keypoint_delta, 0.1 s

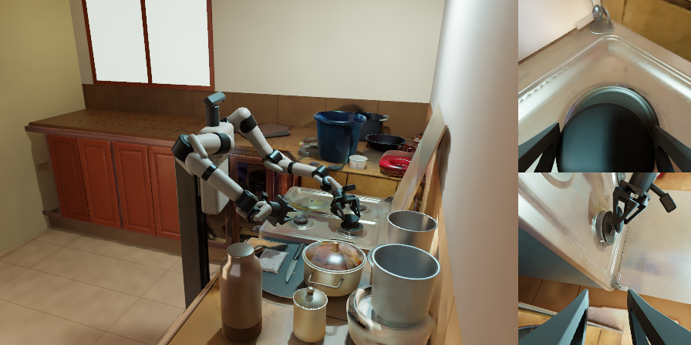R 126 657 1340, 74 42 52, 43 -90 10, 32. L 396 756 1514, 31 52 -80, -93 0 -36, 74. Base. Camera 807, 0 34 94, 100 0 0

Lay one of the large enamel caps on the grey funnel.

R500500500498504500502495500 L500509494538501516461501486 B500500500
